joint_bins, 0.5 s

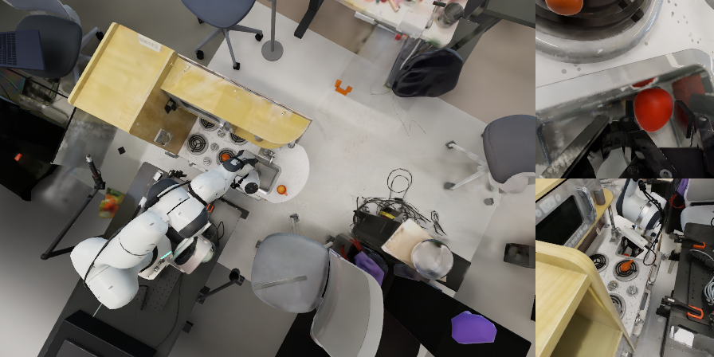R joints -21 72 4 -88 79 156 6, 615 -148 -37, 39 37 -84, 92 -24 32, 47. Camera 492 -351 1275, 7 4 -100, 49 -87 0

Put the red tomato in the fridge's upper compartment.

126 128 130 128 127 129 126 1
